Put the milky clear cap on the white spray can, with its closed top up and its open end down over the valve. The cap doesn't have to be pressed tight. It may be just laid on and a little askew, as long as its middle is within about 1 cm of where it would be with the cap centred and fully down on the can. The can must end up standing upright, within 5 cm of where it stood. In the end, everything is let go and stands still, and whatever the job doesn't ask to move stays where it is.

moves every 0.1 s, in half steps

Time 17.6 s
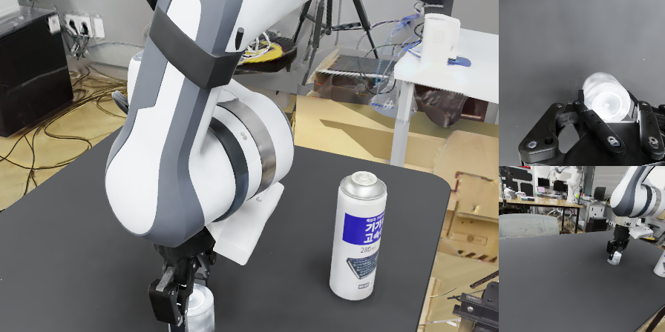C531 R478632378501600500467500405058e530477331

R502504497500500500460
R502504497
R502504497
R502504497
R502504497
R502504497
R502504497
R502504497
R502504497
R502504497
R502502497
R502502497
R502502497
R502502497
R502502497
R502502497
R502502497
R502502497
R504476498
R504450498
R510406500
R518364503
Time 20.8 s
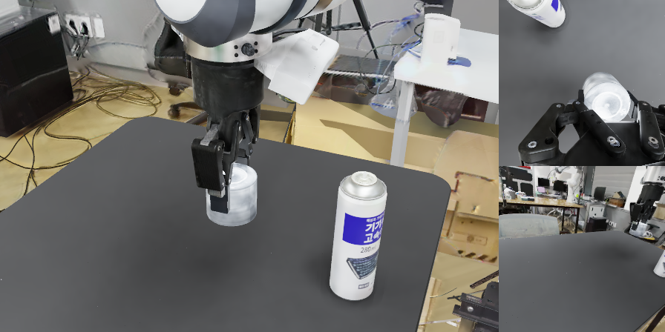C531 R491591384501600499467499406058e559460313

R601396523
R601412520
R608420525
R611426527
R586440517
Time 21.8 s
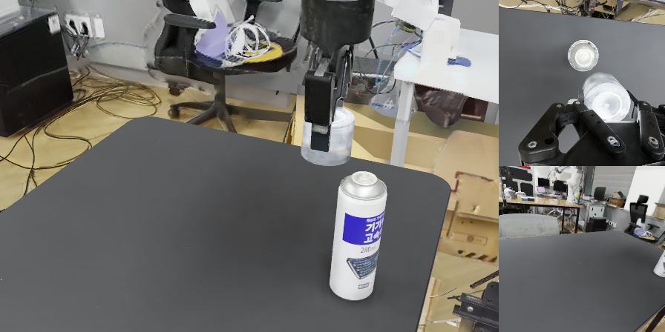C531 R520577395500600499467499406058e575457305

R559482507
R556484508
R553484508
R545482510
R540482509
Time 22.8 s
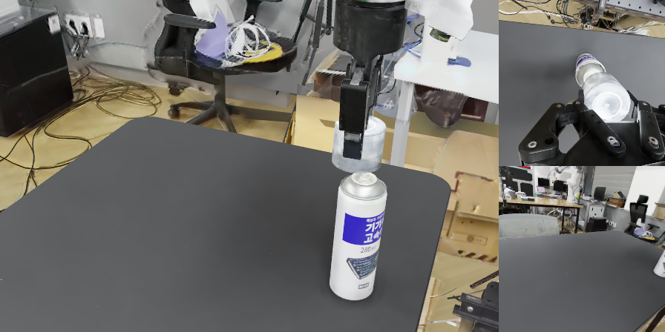C531 R529581396501600497467498406058e577457305

R522486513
R520482514
R520482514
R516482512
R510482507
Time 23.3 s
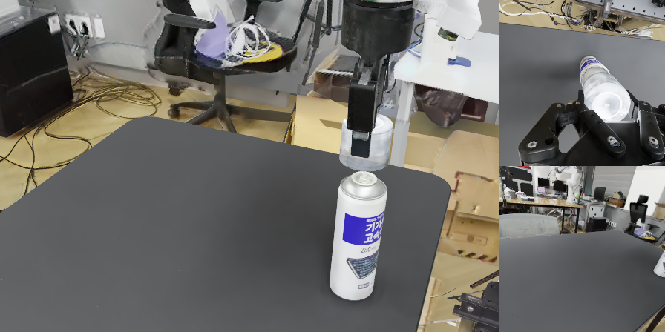C531 R531580397502600499467500406058e577457304

R503484502
R501490498
R501496496
R502500494
R502502494
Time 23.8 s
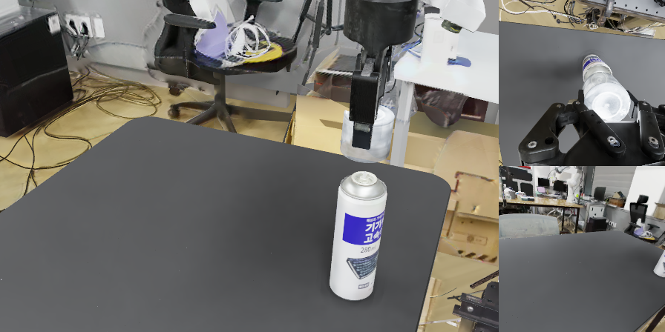C531 R532578398501600501467501405058e578457303

R502504494
R502502494
R502502494
hold
hold
hold
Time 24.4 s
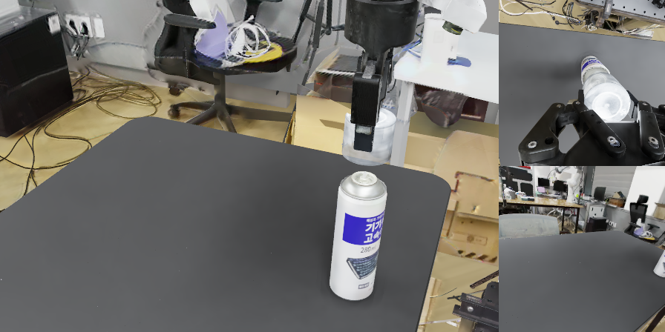C531 R532579397501600500467500405058e578457303

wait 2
R500516500
R500532500
R499546502
R498554506
R495550511
R492546514
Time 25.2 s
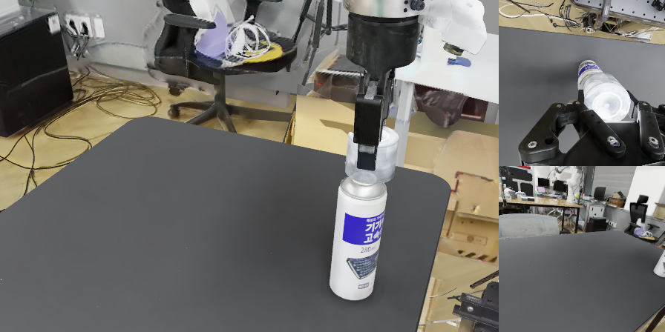C531 R533585395503600498467499405058e577457305

R491540516
R491534516
R490532515
R490532515504502505490
R488528514504502505490
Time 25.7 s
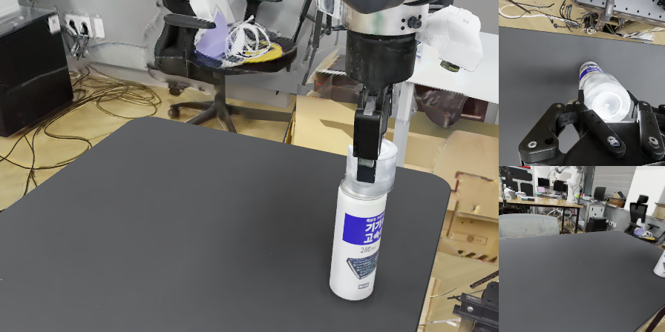C531 R533589396503600499468500405058e574458308

R487526511503502507490
R487524511
R489522509
R489518509
R489516509
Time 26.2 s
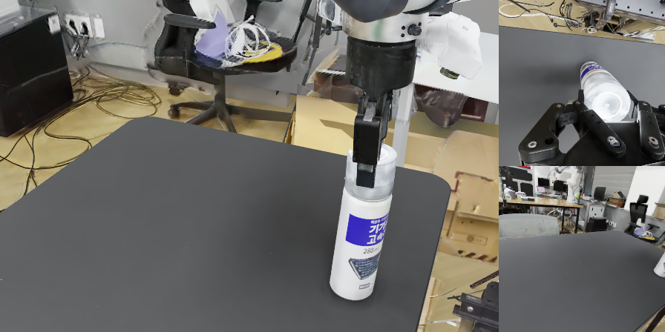C531 R534590396503600499468500405058e573458309

R489516509
R487514508
R487514508
R490512507
R494510505
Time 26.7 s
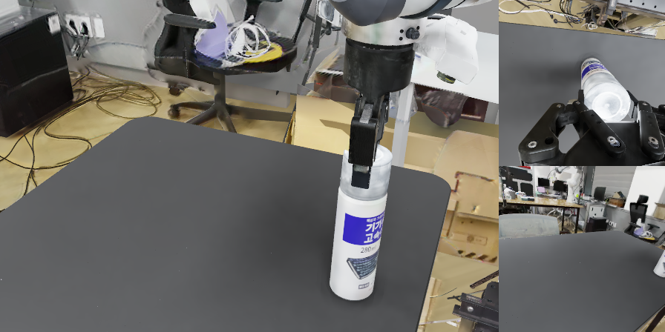C531 R532591397501600500467500406058e573458309

R497508500
R497506500
R497506500
R497504500
hold
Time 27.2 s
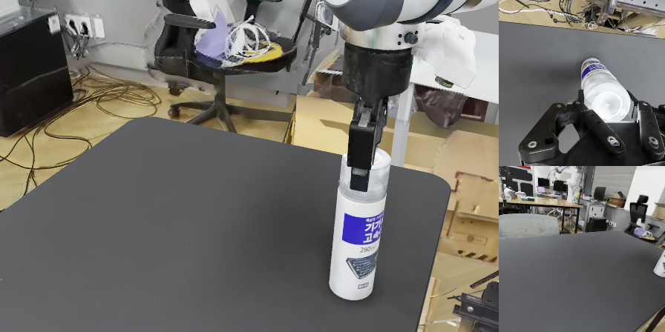C531 R532593397500600500467500406058e572458310

hold
hold
R500498500498500499529
R500498500498500499529
R500498500498500499529
R500496500500500500521
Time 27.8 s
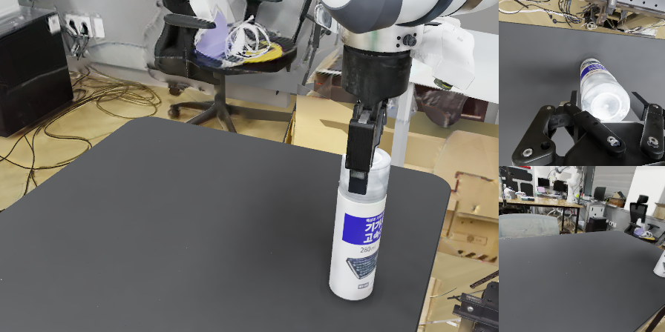C531 R532593397501600499467500406080e572458311

R500494503500500500511
R500492503
R500492503
R502494501
R503496500
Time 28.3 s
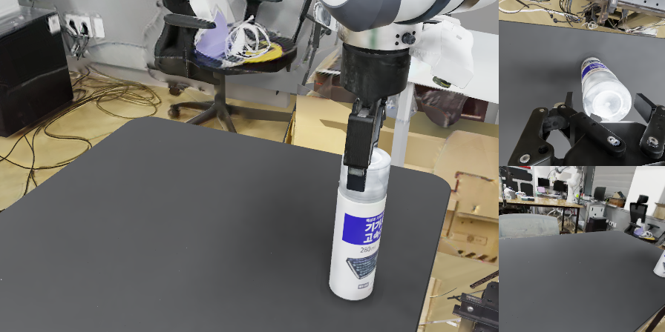C531 R532593397501600500467500406087e572458310

R504496498
R502498497
R502498497
R502498497
R502470497
R502442497
R501402498
R503372500
R504368498
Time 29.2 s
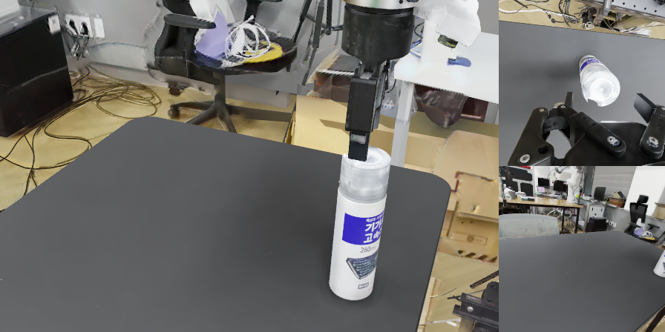C531 R531580397499600497468497405087e577457305

R507376497
R507420497505502496500
R508460499505504493500
R510490500505504493500
R510504503503504492500
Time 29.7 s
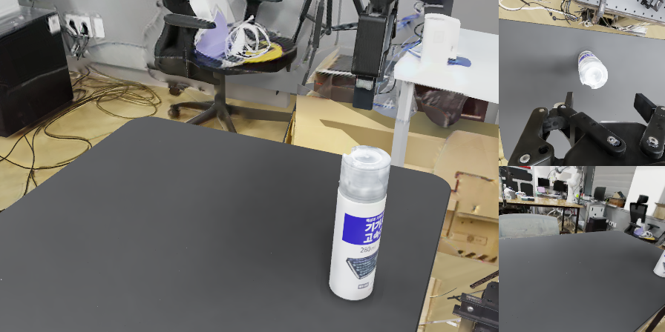C531 R531566397497600498468497405087e583458298

R510506503503504492500
R510506503503504492500
R506506502503502492500
R504506501
R502506501
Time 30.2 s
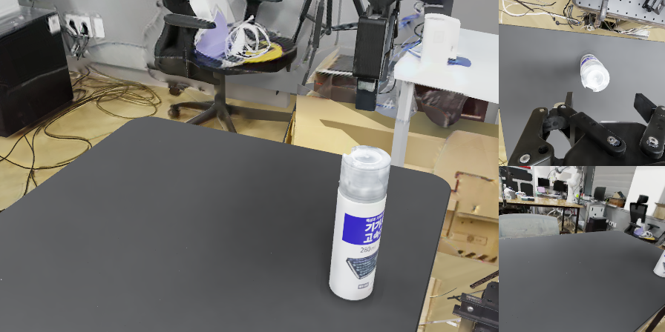C531 R532567397501600500467500406087e583458298

R502504501
R500504503
hold
hold
hold
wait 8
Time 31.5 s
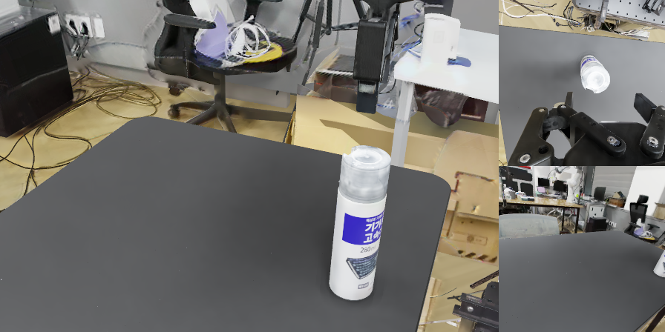C531 R532567397502600500467500406087e582458298

hold
hold
hold
hold
hold
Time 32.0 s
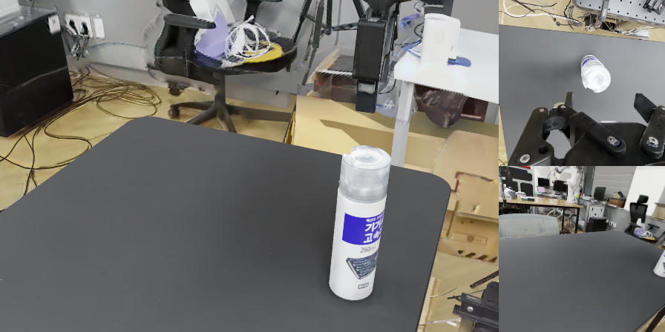C531 R532567397501600500467500406087e582458298

hold
hold
hold
hold
hold
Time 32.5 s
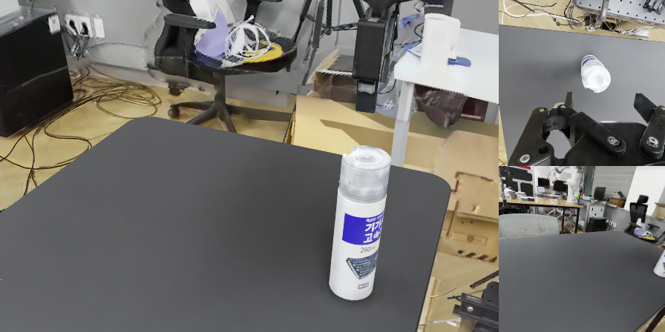C531 R532567397501600500467500406087e582458298

done
